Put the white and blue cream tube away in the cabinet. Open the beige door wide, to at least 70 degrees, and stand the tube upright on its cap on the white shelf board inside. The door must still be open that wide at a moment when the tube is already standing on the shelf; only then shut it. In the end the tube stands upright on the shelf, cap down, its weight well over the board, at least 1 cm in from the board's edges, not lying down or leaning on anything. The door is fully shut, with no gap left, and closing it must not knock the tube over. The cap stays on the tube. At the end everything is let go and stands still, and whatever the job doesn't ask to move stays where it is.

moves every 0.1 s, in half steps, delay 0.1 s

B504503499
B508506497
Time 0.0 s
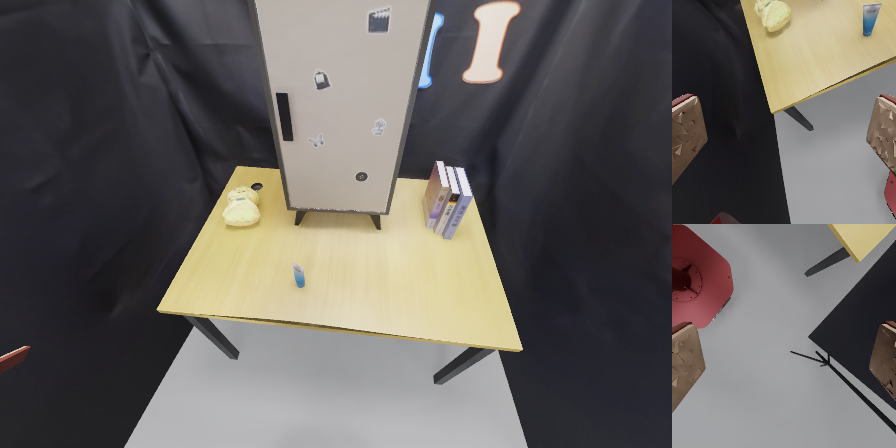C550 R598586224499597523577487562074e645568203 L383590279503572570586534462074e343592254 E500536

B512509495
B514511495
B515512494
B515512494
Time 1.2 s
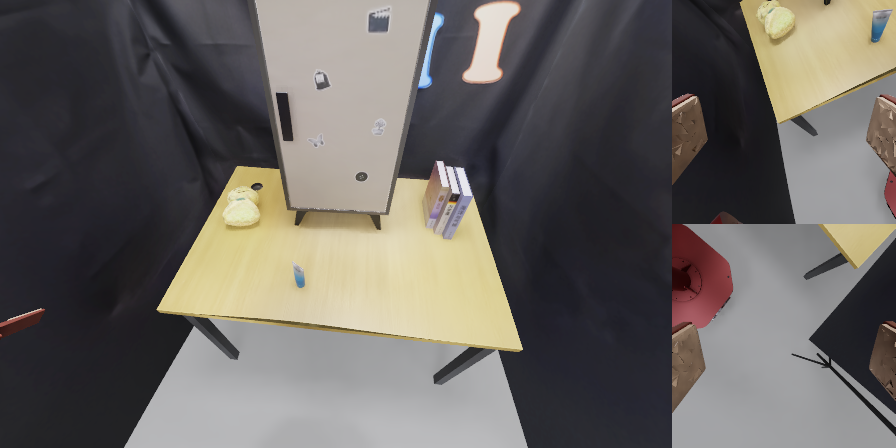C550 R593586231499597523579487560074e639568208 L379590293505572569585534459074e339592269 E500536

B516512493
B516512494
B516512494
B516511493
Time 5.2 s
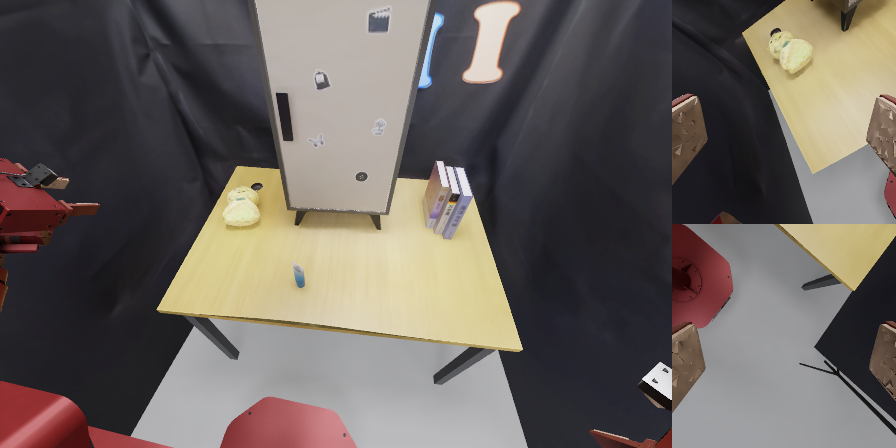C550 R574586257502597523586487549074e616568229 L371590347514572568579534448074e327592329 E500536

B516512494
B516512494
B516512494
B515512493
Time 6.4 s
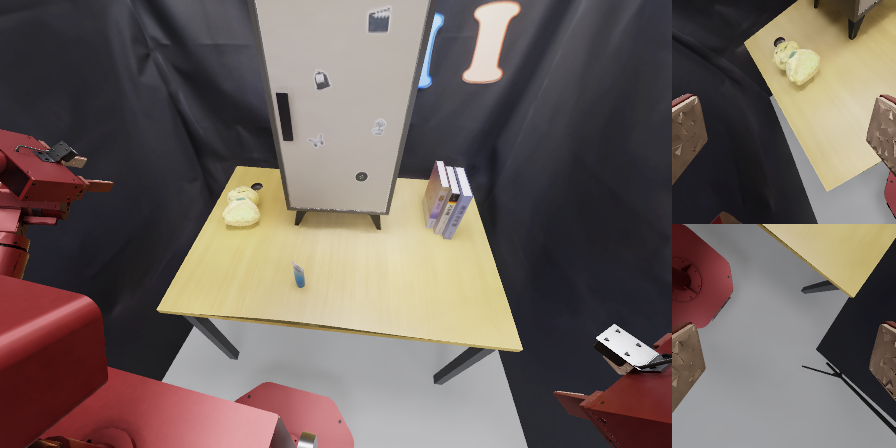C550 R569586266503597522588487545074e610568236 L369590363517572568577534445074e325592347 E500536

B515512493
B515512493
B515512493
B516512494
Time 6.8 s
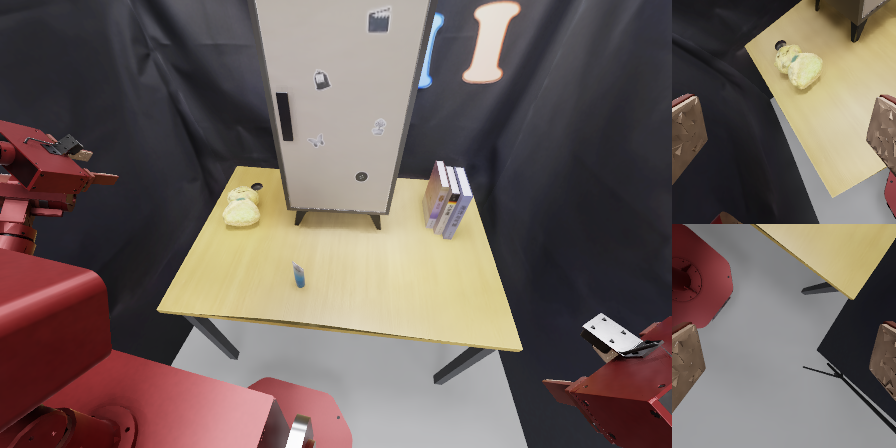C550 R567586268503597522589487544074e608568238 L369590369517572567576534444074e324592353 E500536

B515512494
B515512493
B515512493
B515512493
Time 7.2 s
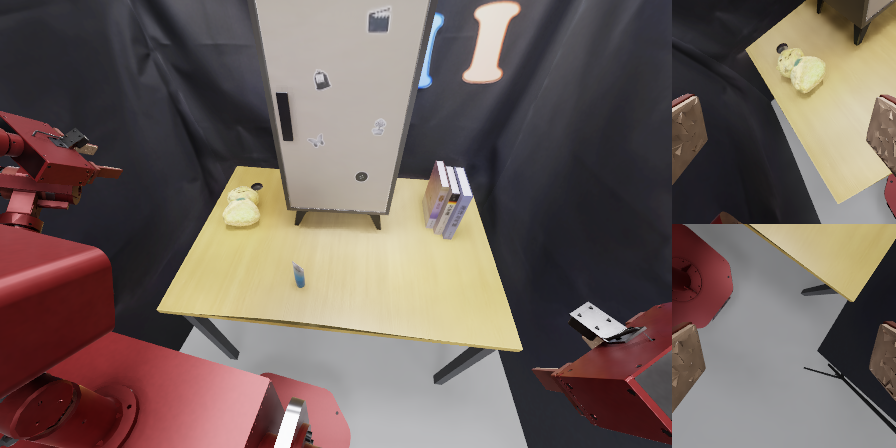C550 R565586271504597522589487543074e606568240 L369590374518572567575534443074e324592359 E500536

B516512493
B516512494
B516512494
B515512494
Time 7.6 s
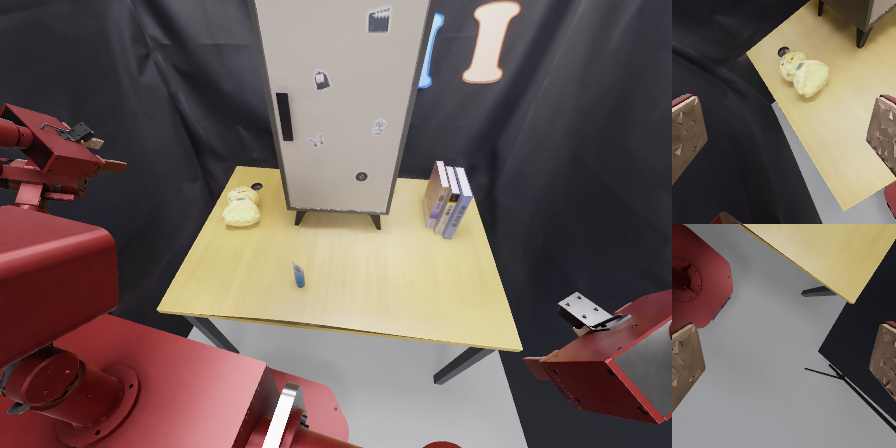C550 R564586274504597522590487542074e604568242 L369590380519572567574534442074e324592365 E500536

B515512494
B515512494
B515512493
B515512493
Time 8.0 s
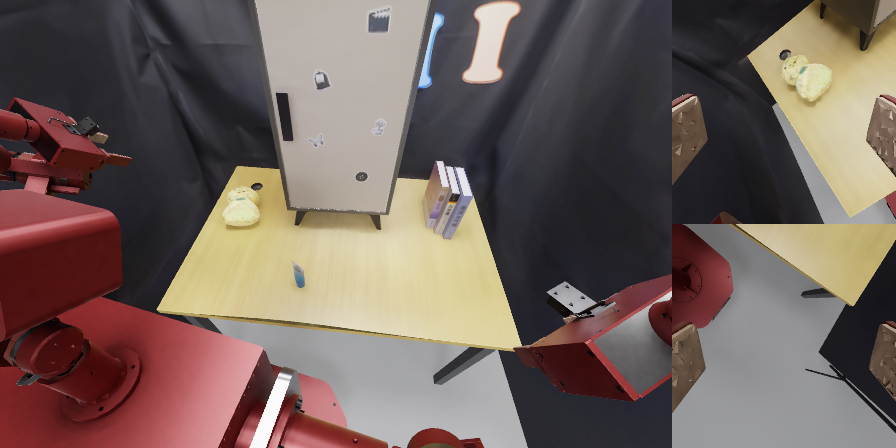C550 R562586277504597522590487541074e602568245 L368590385520572567574534441074e323592371 E500536

B515512493
B515512493
B515512493
B516512494
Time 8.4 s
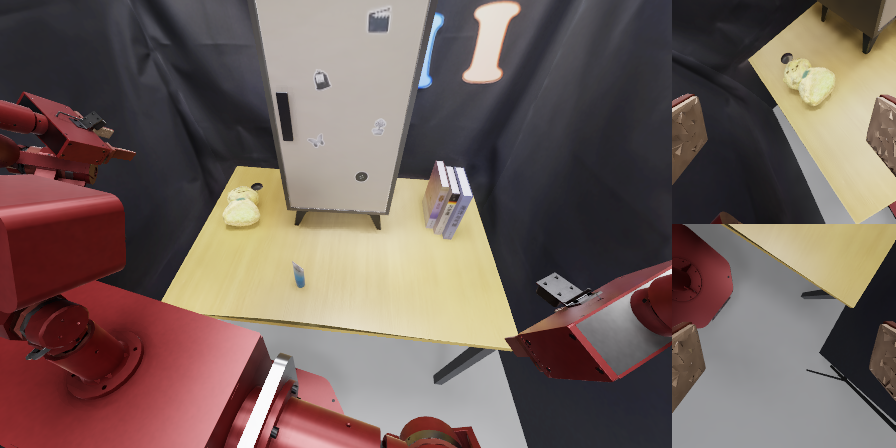C550 R561586280505597522591487539074e601568247 L368590391521572566573534440074e323592377 E500536

B516512494
B516512494
B515512494
B515512493
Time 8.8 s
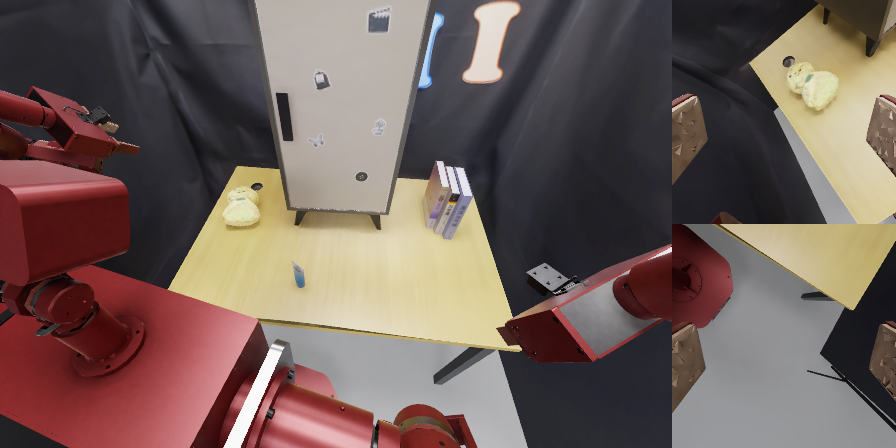C550 R559586283505597522592487538074e599568250 L368590396522572566572534439074e323592383 E500536

B515512493
B515512493
B515512493
B515512494
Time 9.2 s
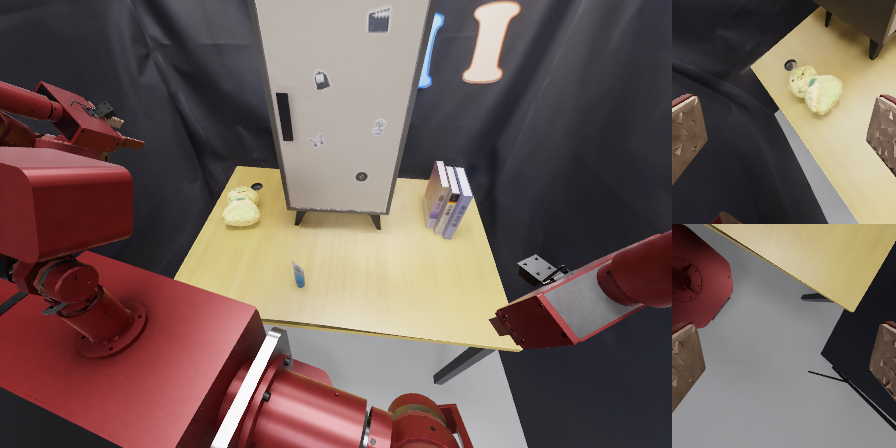C550 R558586286505597522592487537074e597568252 L369590402523572566571534438074e323592389 E500536

B515512494
B515512493
B515512493
B515512493
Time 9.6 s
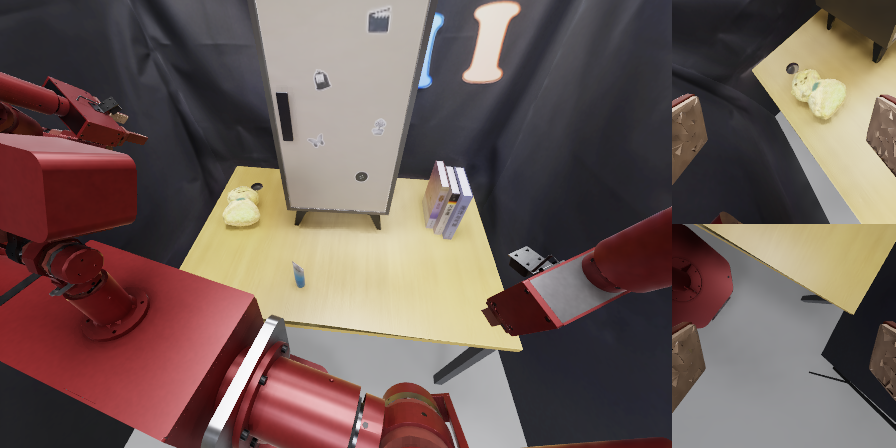C550 R557586289505597522592487536074e595568255 L369590407524572565570534437074e323592395 E500536

B515512494
B515513494
B512510495
B508507497
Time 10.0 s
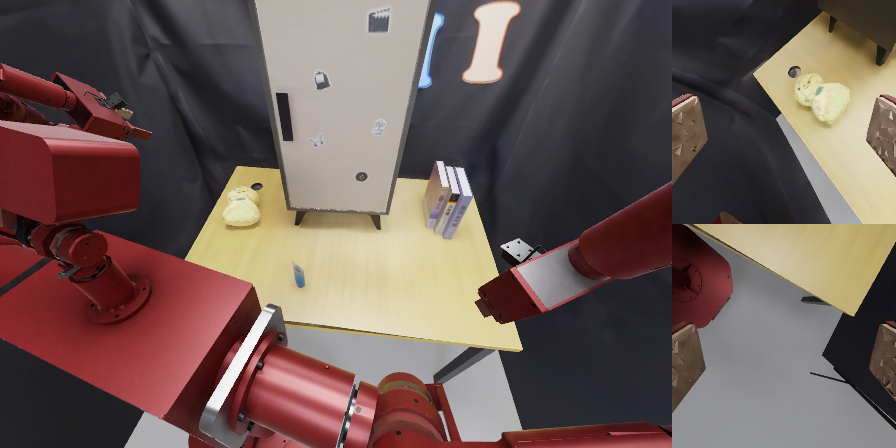C550 R555586292506597522593487534074e593568257 L369590413524572565570534437074e323592401 E500536

B504504498
hold
hold
hold
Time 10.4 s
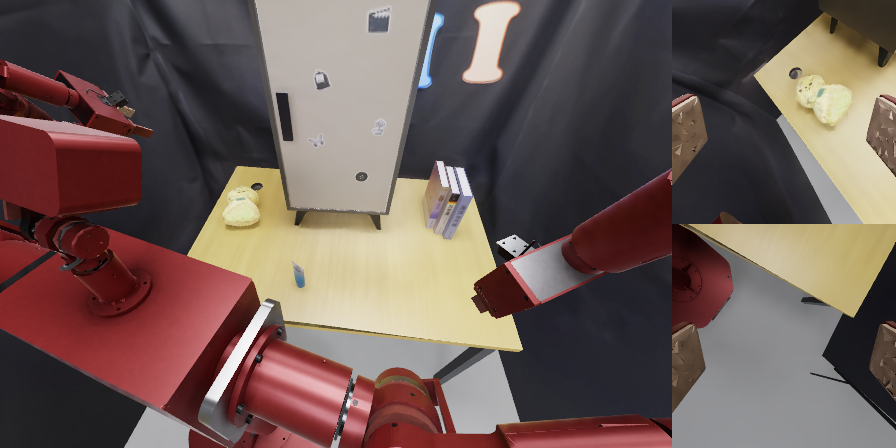C550 R555586293506597522593487534074e593568258 L369590414525572565569534436074e323592403 E500537

hold
E500551
E500551
E500521
hold
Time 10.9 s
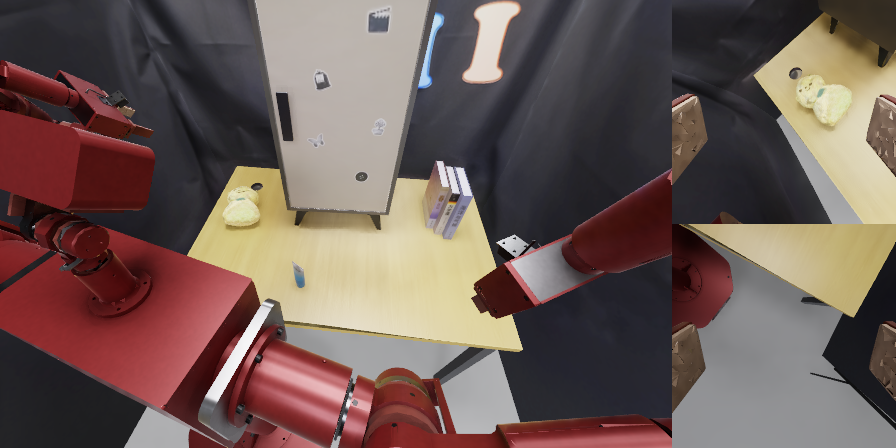C550 R555586293506597522593487534074e593568258 L369590414525572565569534436074e323592403 E500546

hold
R489500517503502501500
R478498533504502501500
R463496556509504501500
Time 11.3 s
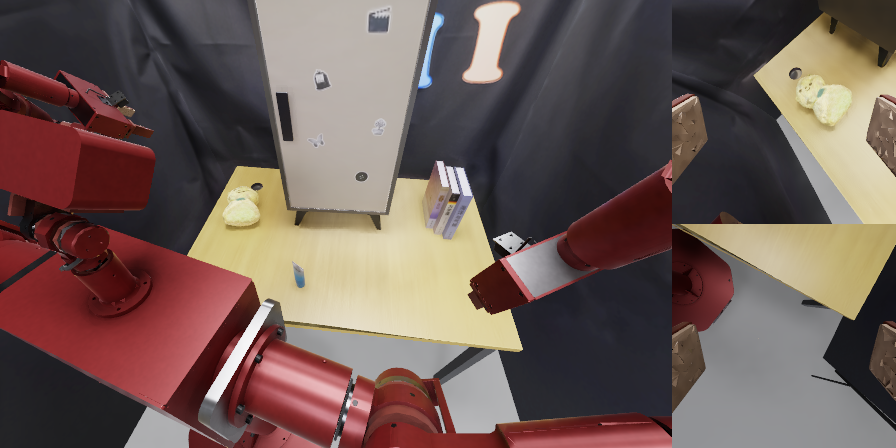C550 R553586295505597524593487533074e592567260 L369590414525572565569534436074e323592404 E500546

R450494574511506502500
R438494587513506502500e475464543
R429494596516506503500e468462548
R425494598520508501500
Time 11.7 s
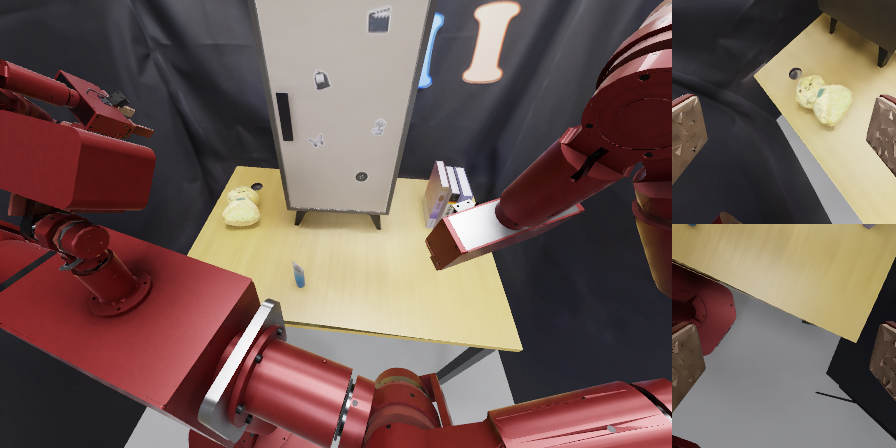C550 R542585312505595532595485528074e588561269 L369590414525572565569534436074e323592404 E500546

R425496598520508501500
R423496598518506502500
R422496596518506502500
R422496596520508503500
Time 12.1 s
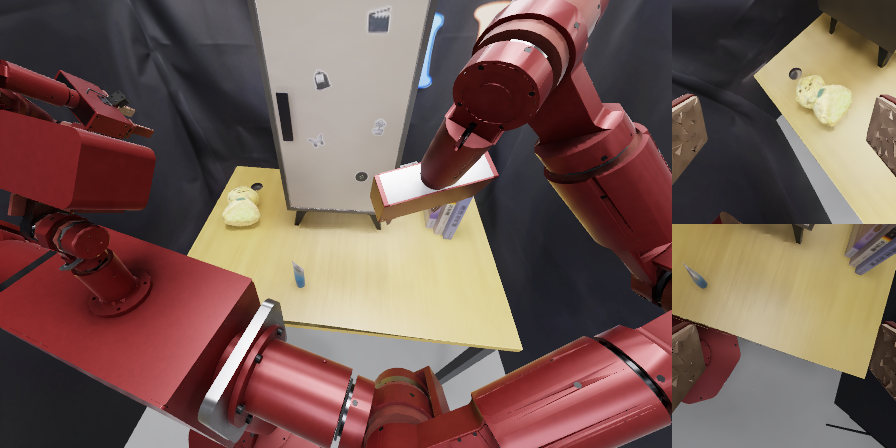C550 R525584333506589545597484520074e579555282 L369590414525572565569534436074e323592404 E500546

R422498596520508503500
R421500597521506505500
R420500595521506505500
R422500595523506504500
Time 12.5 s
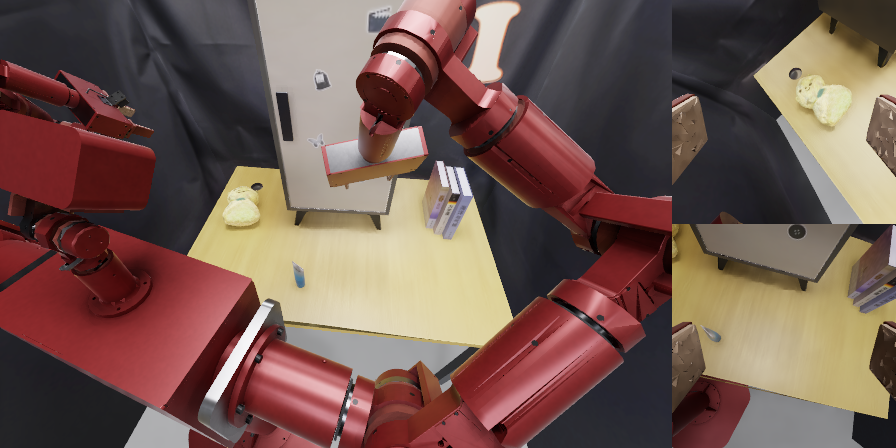C550 R509583353506581559598485511074e568551295 L369590414525572565569534436074e323592404 E500546

R420500595523506504500
R417502594523506504500
R417502594525506506500
R418502592525506506500
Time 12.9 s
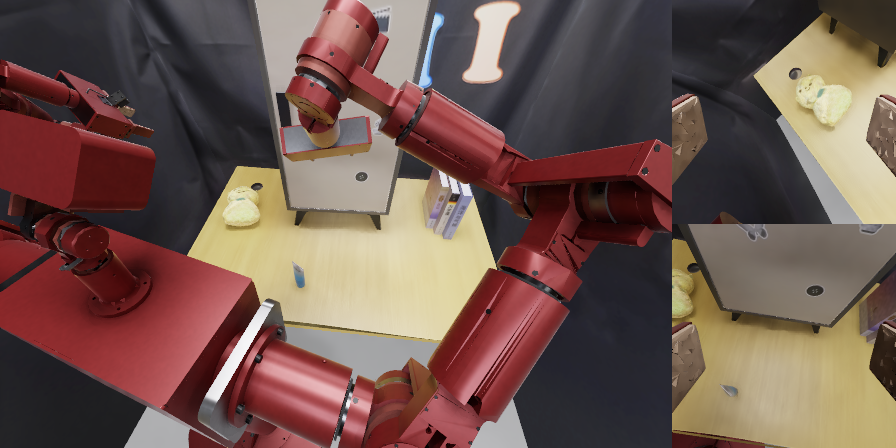C550 R492583374506569572599488504074e554550307 L369590415525572565569534436074e323592404 E500546

R418502592525506506500
R417502594528506507500
R420504595528504507500
R426506589525504506500
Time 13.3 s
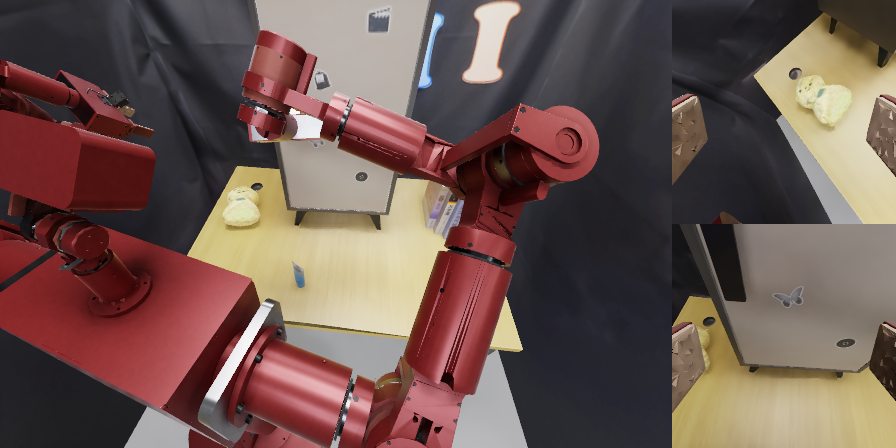C550 R474582394506553584600494497074e539552317 L369590415525572565569534436074e323592404 E500546

R434508582525504506500
R448506562521502505500
R461504546514500503500
R480502522507500502500
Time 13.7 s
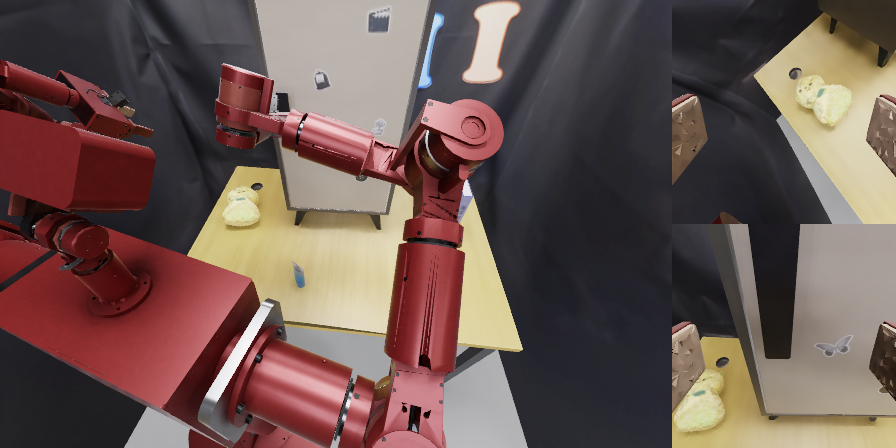C550 R462583410506539592600499494074e527556324 L369590415525572565569534436074e323592404 E500546

R496502506
hold
hold
R504506516500500500484
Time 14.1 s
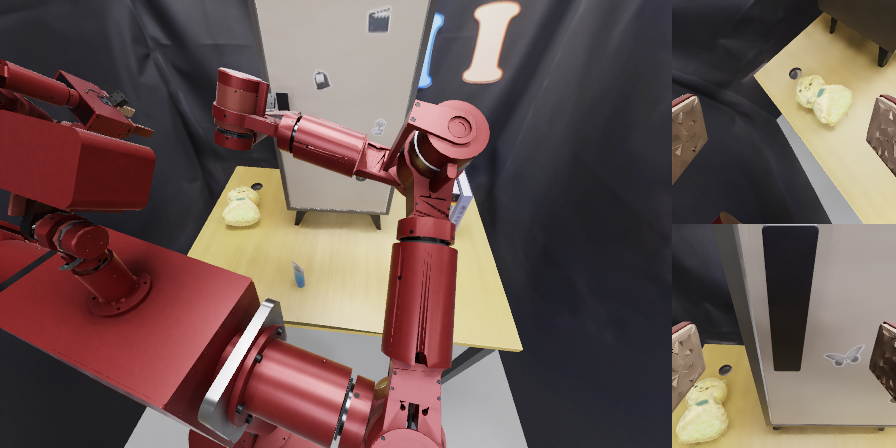C550 R460584412506537593600500494074e525558325 L369590414525572565569534436074e323592404 E500546

R505514530500500500484
R506522547500502500494
R505526556
R506524551
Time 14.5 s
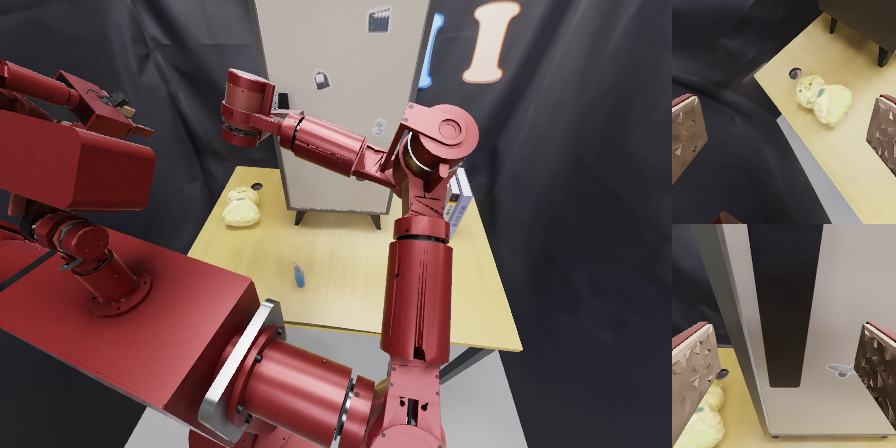C550 R461586419506537593600500493060e524561327 L369590414525572565569534436074e323592404 E500546

R503520544
R502516533
R501512525
R501506515500500500460
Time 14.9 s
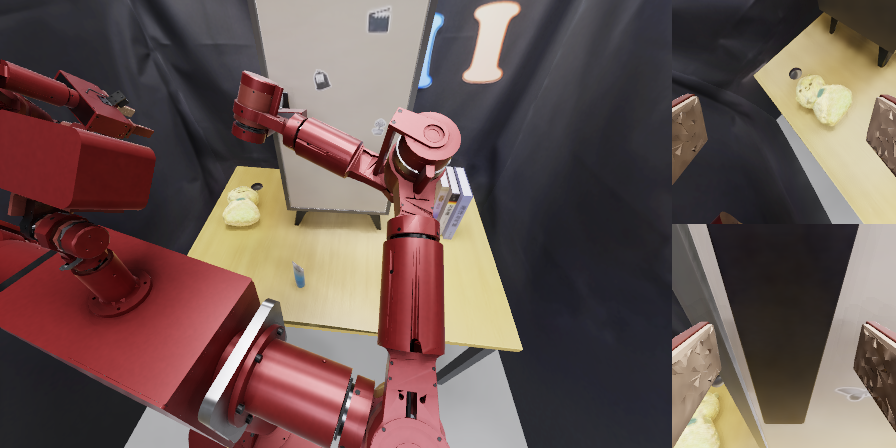C550 R462590428506537593600500493059e522565330 L369590414525572565569534436074e323592404 E500546

R499502504500500500460
R500500500500500500466
R500500500500500500471
R500500500500500500471
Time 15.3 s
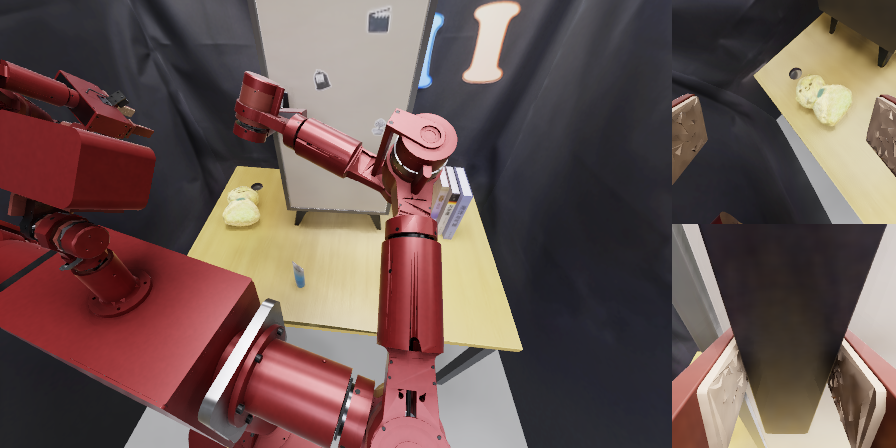C550 R462591429506537593600500493030e522566330 L369590414525572565569534436074e323592404 E500546

R502500499500500500471
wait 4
R500500487500494500490
R500500472500490500490
R504500454500484500490
R508500440500478500490
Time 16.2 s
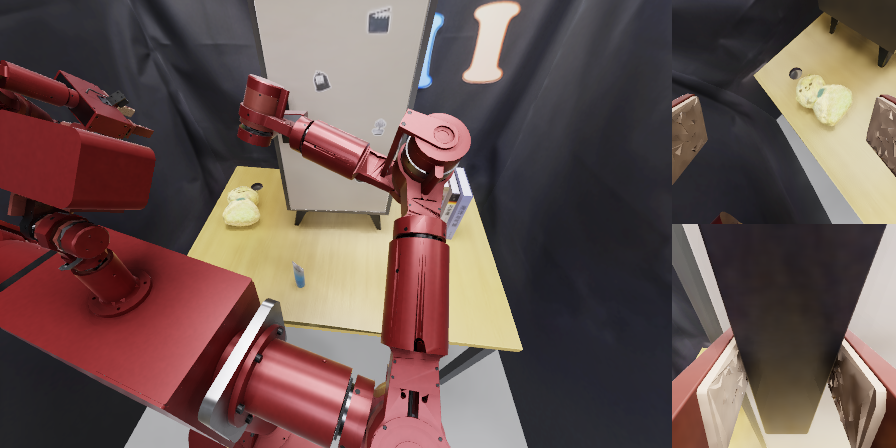C550 R462591425501537593600500499030e528565329 L369590414525572565569534436074e323592404 E500546

R516500420500472500490
R523498404499466498490
R536500393499460498490
R544500386500458500490
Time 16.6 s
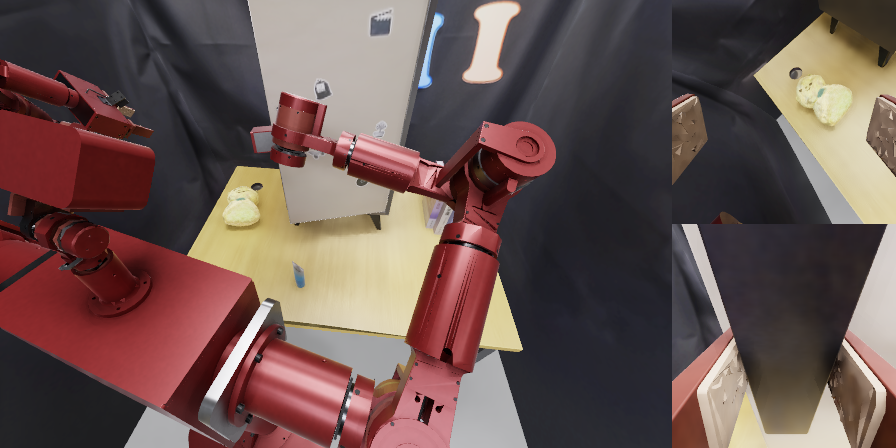C550 R465591407480537591598500522030e549564321 L369590414525572565569534436074e323592404 E500546

R554498395500460500490
R559500398500460500490
R556500420500468500490
R549500442500476500490
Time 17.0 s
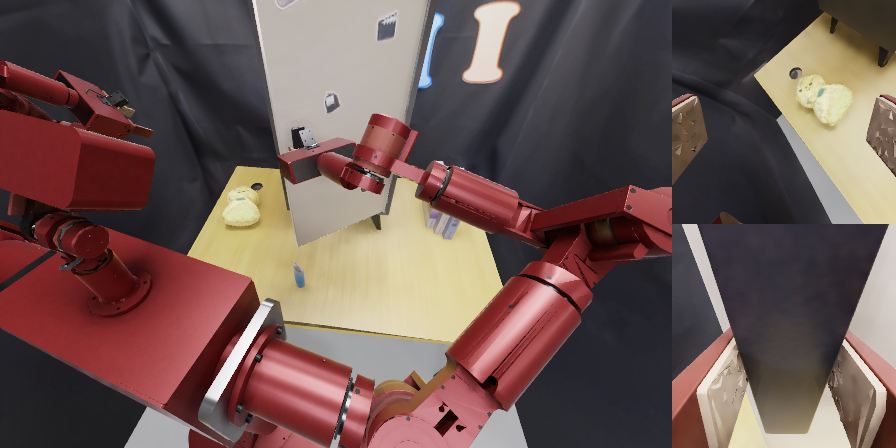C550 R475591385453537580586500550030e575569303 L369590414525572565569534436074e323592404 E500546

R538500458500482500490
R535500466500484500490
R535500466500484500490e536522442
R536500466500484500490e534522441
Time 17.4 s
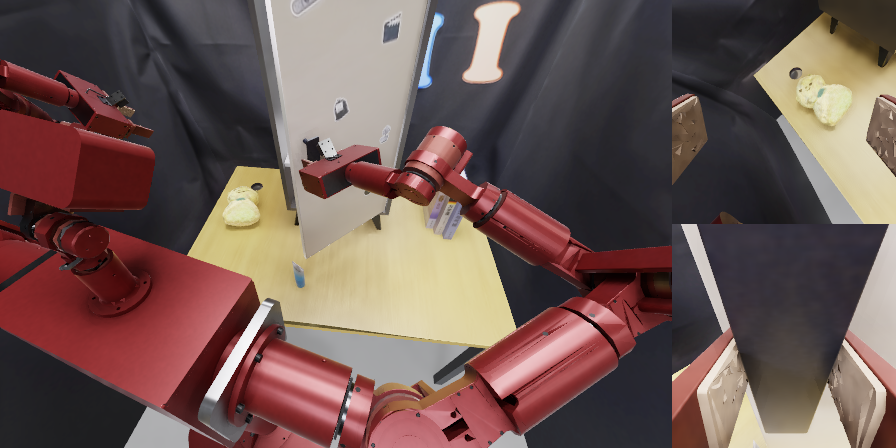C550 R483591375442538572578500563030e587576290 L369590414525572565569534436074e323592404 E500546

R541500462500482500490
R547500460500480500490
R557502458500476500490
R565502455500474500490
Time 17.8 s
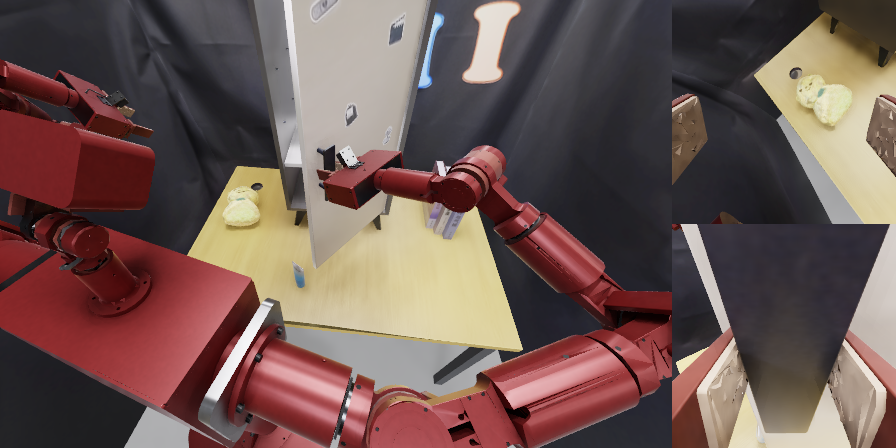C550 R491591367432538563568500574030e594584278 L369590414525572565569534436074e323592403 E500546

R576502451498470501490
R584502450498468501490
R586502456499468503490
R588502462499466503490
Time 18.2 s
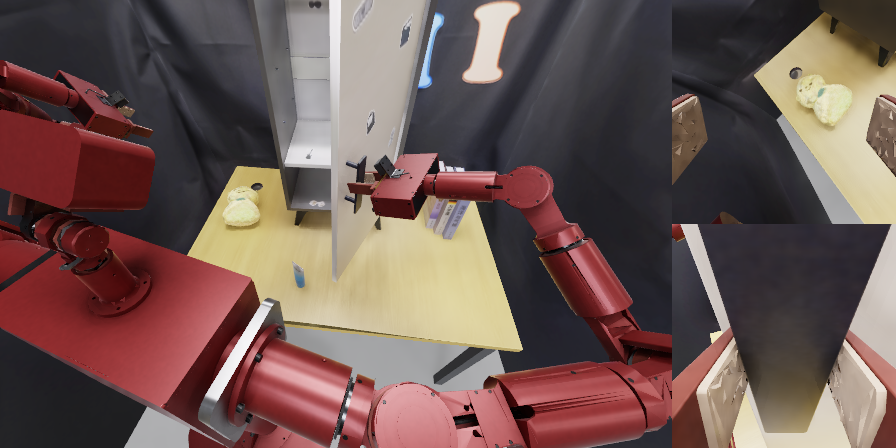C550 R507591357419538545549499587031e598594269 L369590414525572565569534436074e323592403 E500546

R577502472500472500490
R565502479500478500490
R550500486500482500490
R537500491500486500490
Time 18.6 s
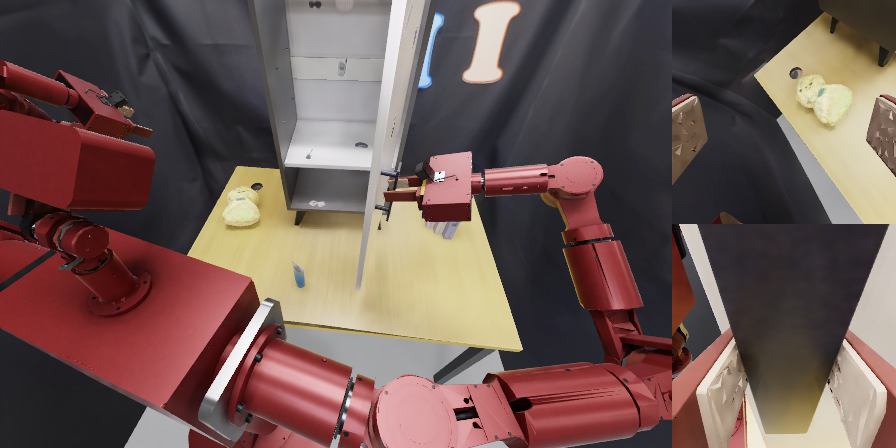C550 R523591351412537529531500595031e598597269 L369590414525572565569534436074e323592403 E500546

R518502496500494500490
R504502499
hold
hold
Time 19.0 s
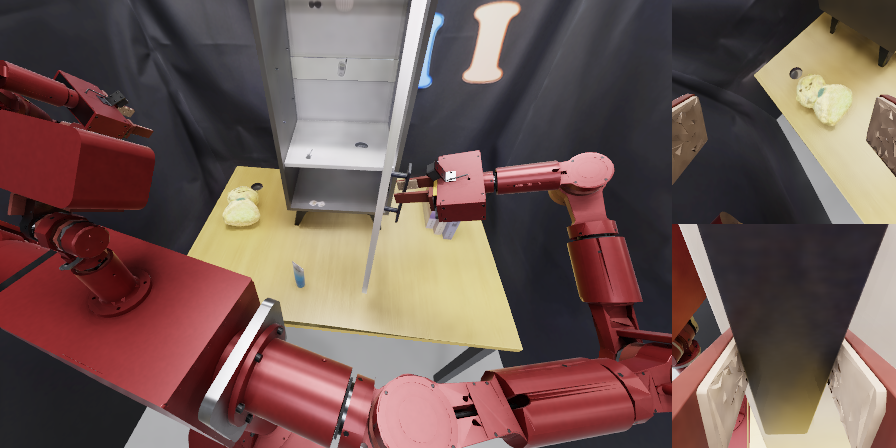C550 R526591351411537525527500596031e598598271 L369590414525572565569534436074e323592403 E500546

hold
L517514507498500501500
L534528511496500499500
L559550515492500501500e498522501
L574566518492502501500e503528501
L581582518491500499500
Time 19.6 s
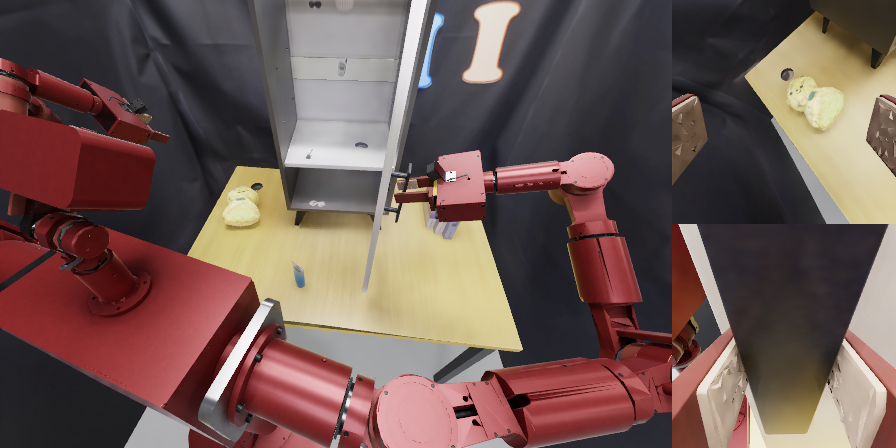C550 R526591351411537525527500596031e598598271 L378597417525574562569532435074e325596404 E500546

L591592516490500495500
L592598514494500494500
L587598511495500493500
L587602505499502492500
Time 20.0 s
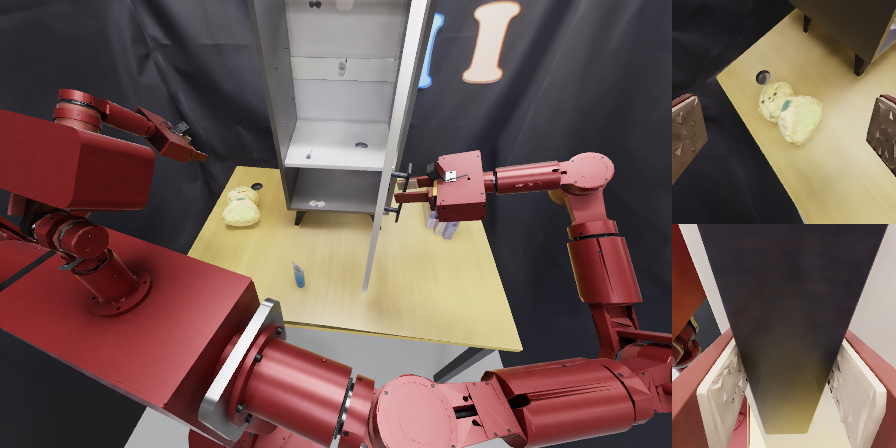C550 R526591351411537525527500596031e598598271 L396617420527576559571526434074e331608404 E500546

L585604501500500489500
L582604496502500489500e533592480
L581602490505502490500e533596473
L578604476508504487500
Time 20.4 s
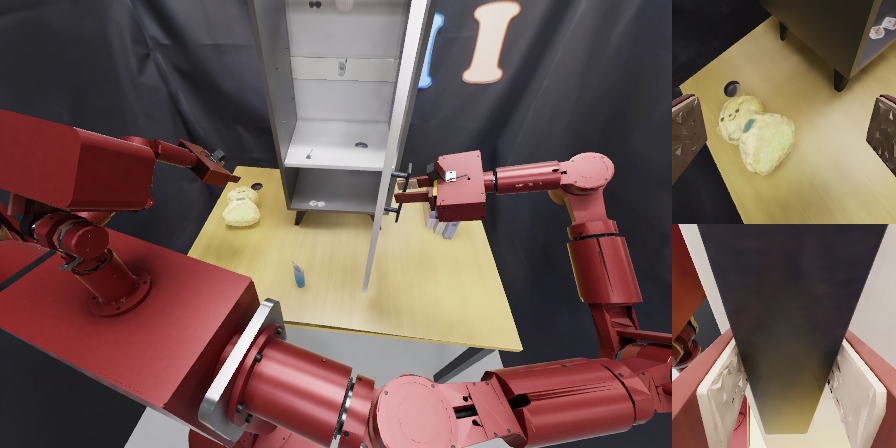C550 R526591351411537525527500596031e598598271 L414638421533573560572521434074e337626401 E500546

L577606466510504486500
L567600455512506485500
L559594447513506483500
L543590438515508482500e487600435
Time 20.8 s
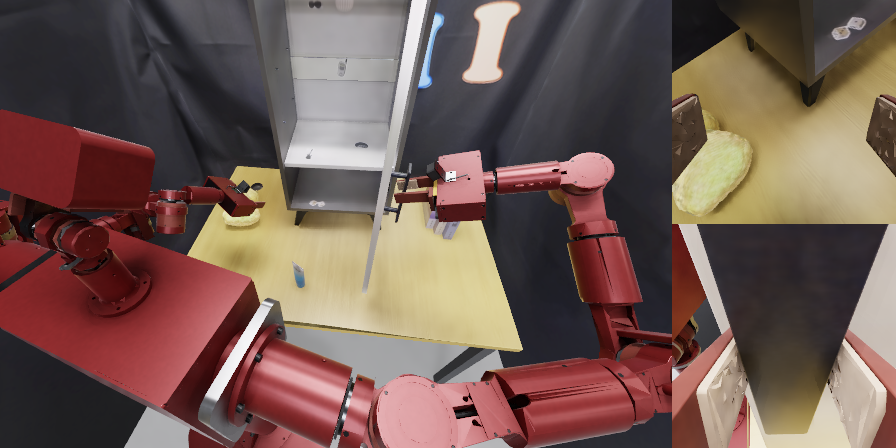C550 R526591351411537525527500596031e598598271 L430659413543563565573518434074e340644392 E500546

L530588430515510482500e471602425
L517590411512514481500
L509586401512520481500
L506580394508522482500
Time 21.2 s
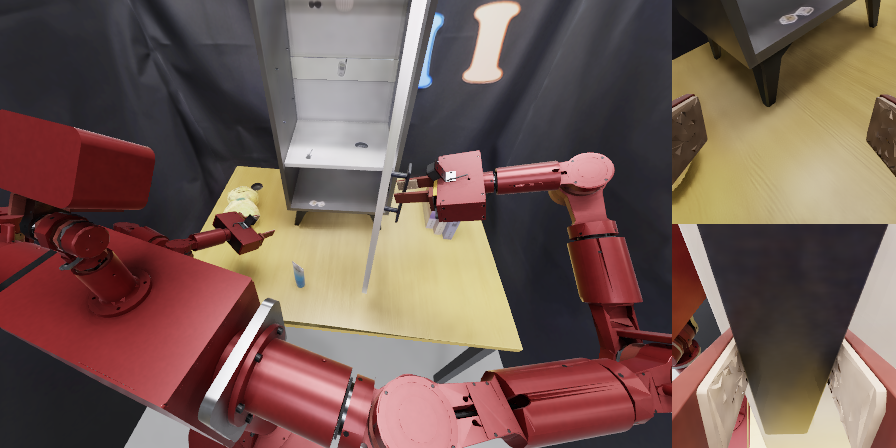C550 R526591351411537525527500596031e598598271 L436677397557548566569515429074e333662378 E500546

L504576388505524483500e437550427
L512574387502524487500e449544429
L518572391498522488500
L541572408493518488500
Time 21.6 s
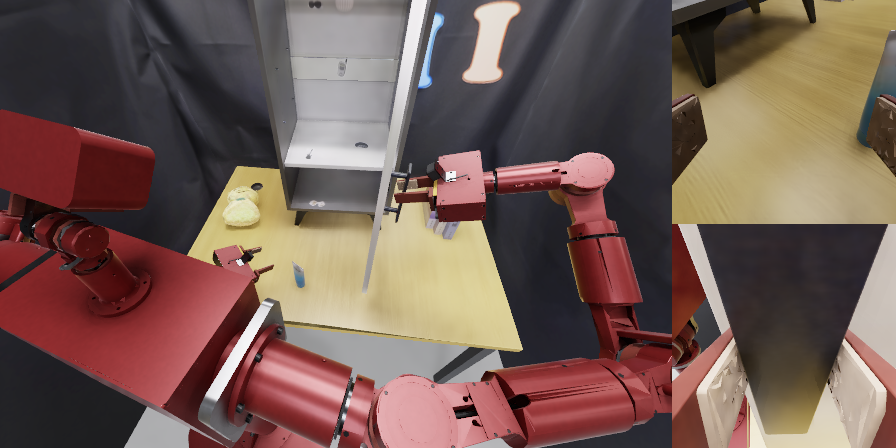C550 R526591351411537525527500596031e598598271 L439693374573538557558509419074e322672364 E500546

L560570430493512488500
L558550455494506489500
L549534476495502493500
L528516490
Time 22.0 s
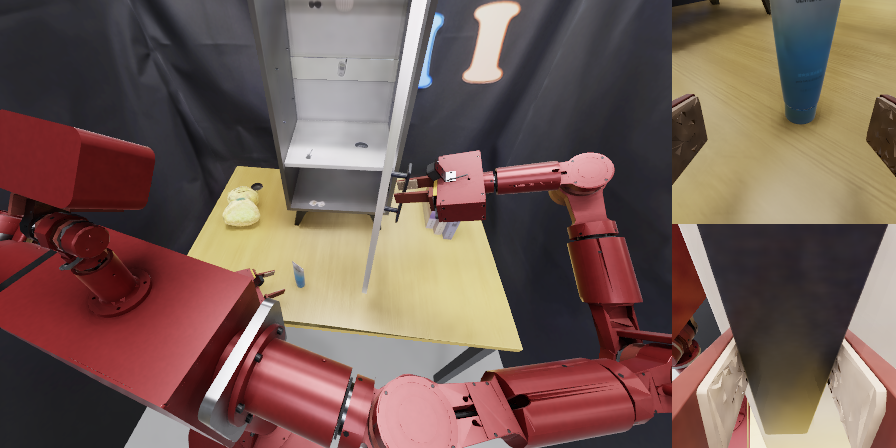C550 R526591351411537525527500596031e598598271 L449706362579535550553501415074e327677358 E500546

L508504497
hold
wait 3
L515506507
L531512514
